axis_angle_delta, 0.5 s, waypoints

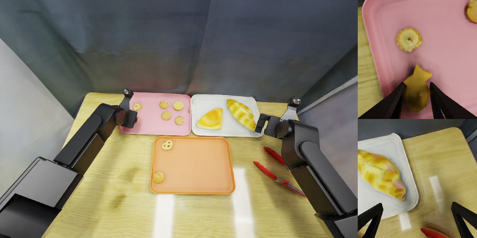R 487 -334 96, 55 -19 -81, -32 -95 0, 99. L 557 215 27, 42 -14 -90, -31 -95 0, 37. Base. Camera 215 25 615, 50 -2 -86, 0 -100 2

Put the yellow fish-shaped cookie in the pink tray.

right position: 0.0 0.0 0.0; gripper: 10.0
left position: -0.2 -0.4 -0.4; rotation: -0.35 0.92 -0.18 0.6; gripper: 3.2
base: 0.0 0.0 0.0
